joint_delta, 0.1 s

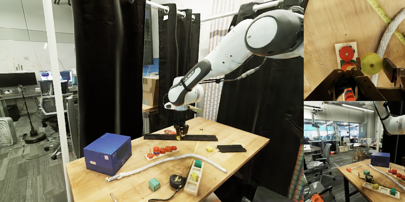R joints -23 26 6 -109 -4 133 -82, 596 -189 116, -3 -1 -100, -92 40 2, 35. Camera 136 473 532, 70 -67 -24, -69 -72 -2

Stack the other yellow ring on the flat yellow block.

R442462473426536548479486
